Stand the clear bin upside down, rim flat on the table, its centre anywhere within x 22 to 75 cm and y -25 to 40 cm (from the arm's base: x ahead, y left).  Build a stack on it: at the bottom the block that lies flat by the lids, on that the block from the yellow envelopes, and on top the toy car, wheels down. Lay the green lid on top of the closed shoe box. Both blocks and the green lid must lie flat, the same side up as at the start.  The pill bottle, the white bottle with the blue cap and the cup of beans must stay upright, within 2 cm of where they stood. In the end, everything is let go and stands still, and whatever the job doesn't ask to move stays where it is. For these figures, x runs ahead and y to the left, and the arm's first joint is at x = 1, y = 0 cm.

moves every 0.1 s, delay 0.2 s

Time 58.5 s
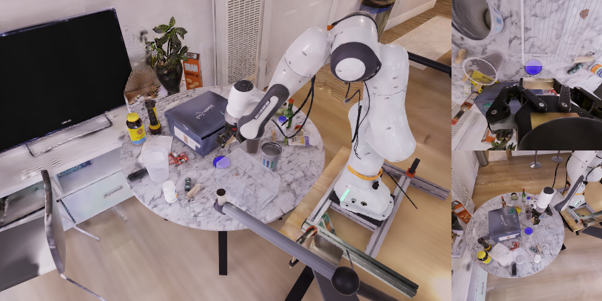C544 R504729495485597518428502430075e587588443

R532489453498482502490
R531489454497483502490
R531492452497484502490
R531493452496485502490
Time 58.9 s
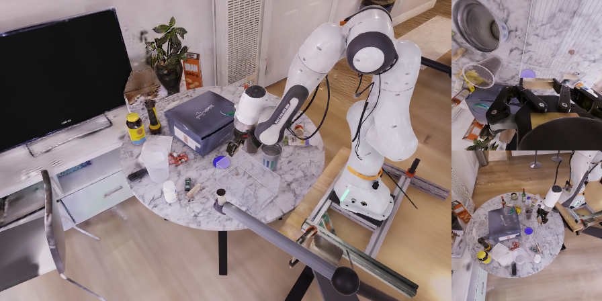C544 R512728483483597516444503417075e596584444

R529495454496486502490
R522495465497491502490
R515502474497495502490
R510508482497498502490
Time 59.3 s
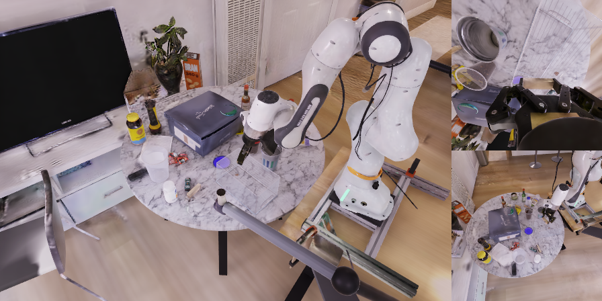C544 R521728470480597511461503408075e605581448

R508513486498499501490
R506515489
R504515492500498500490
R503511495
